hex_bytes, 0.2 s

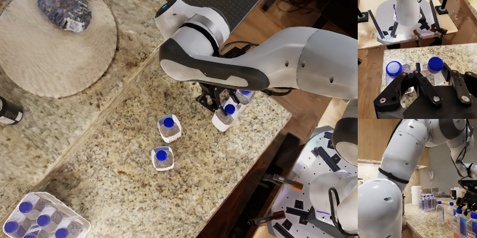R 142 983 236, 52 67 -52, -71 0 -71, 47. Camera 1150, 0 98 20, 100 0 0

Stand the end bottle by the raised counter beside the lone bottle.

7F98017FE80080080078C
